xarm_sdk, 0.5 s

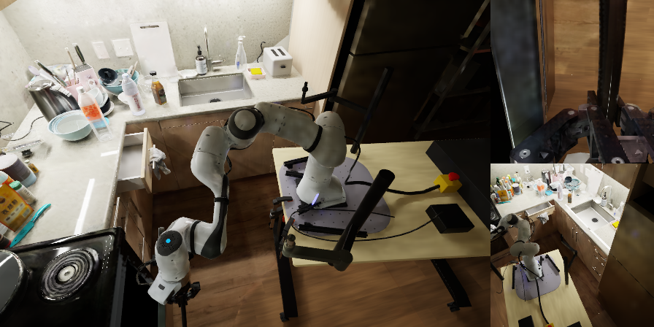R -417 556 -73, -17 5 -98, 22 -97 -9, 18. Camera -673 349 881, 70 -4 -72, -5 -100 0
arm.set_servo_cartesian([-417.3, 555.7, -72.9, -175.0, 8.8, 13.7])
arm.set_gripper_position(175)

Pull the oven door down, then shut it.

arm.set_servo_cartesian([-424.9, 644.0, -42.5, -172.5, 8.3, 15.4])
arm.set_gripper_position(0)
